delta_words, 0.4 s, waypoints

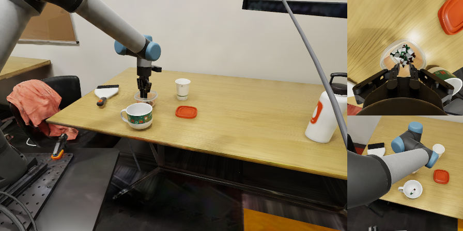R -162 448 948, -8 98 -18, 55 -11 -83, 30. Camera 518, 0 52 86, 100 0 0

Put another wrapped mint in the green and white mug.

R right 2 down 7 near 1 tipnear 2 ccw 4 tipleft 2
